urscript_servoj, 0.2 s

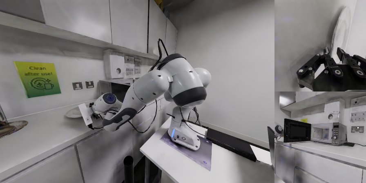R joints -66 -57 114 -124 28 184 131, 524 473 29, 83 10 -55, 55 7 83, 31. Camera -139 627 353, 67 -70 -24, -72 -69 0
servoj([-1.1501, -0.9895, 1.9882, -2.1662, 0.4874, 3.2092, 2.2799])
rq_move(166)

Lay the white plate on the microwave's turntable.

servoj([-1.2325, -1.0271, 2.0289, -2.0912, 0.4851, 3.2371, 2.2867])
rq_move(168)
